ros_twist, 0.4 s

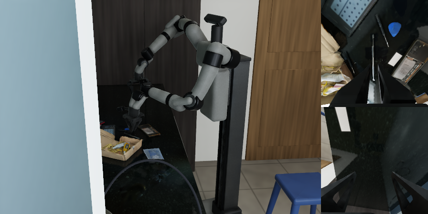R 291 -381 128, -3 0 -100, 100 0 -3, 90. L 438 -52 41, 7 -13 -99, -87 -49 1, 18. Camera 935 1691 827, -33 -88 -34, -94 35 0

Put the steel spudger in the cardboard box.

right_twist: {linear: {x: 0.000, y: 0.000, z: 0.000}, angular: {x: 0.00, y: 0.00, z: 0.00}}
right_gripper: {position: 0.089}
left_twist: {linear: {x: 0.009, y: 0.011, z: -0.051}, angular: {x: 0.00, y: 0.00, z: 0.00}}
left_gripper: {position: 0.018}
